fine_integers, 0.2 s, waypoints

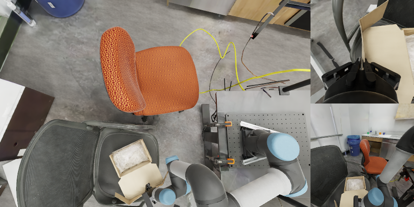R 621 309 571, 41 18 -89, 41 -91 1, 6. Camera 557 -74 1868, 0 -15 -99, -100 2 0
62068,30929,57066,-29051,-6313,-6961,623

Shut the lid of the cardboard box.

62368,30564,57392,-28602,-5969,-6659,515
